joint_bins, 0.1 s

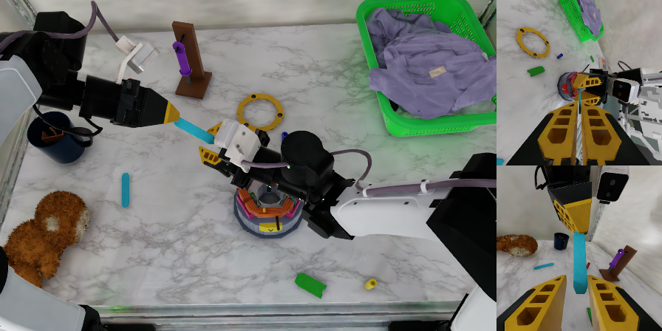R joints 49 107 46 57 -14 -18, 312 99 170, 48 88 -6, 85 -44 29, 26. L joints -1 98 86 -68 56 20, 330 149 222, 5 -84 -54, -50 -49 72, 2. Camera -4 8 696, 45 4 -89, -1 -100 -5

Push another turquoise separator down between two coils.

127 122 121 127 129 129 70 127 128 128 127 127 129 0
